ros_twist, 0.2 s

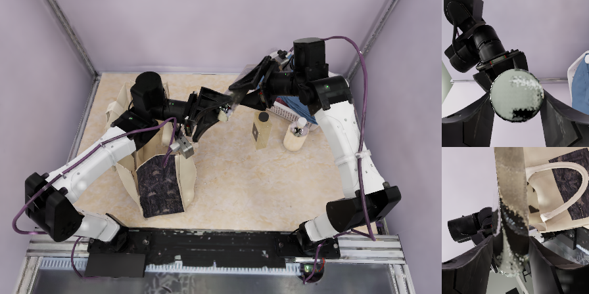R 309 -68 407, 37 83 -41, -19 -36 -91, 43. L 262 -39 405, -18 -98 -1, 1 1 -100, 49. Camera -159 -41 965, 48 2 -88, 2 -100 -1

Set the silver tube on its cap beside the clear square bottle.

right_twist: {linear: {x: 0.008, y: 0.001, z: -0.014}, angular: {x: -0.02, y: 0.04, z: -0.02}}
right_gripper: {position: 0.001}
left_twist: {linear: {x: -0.008, y: -0.006, z: 0.011}, angular: {x: -0.01, y: -0.06, z: -0.04}}
left_gripper: {position: 0.087}
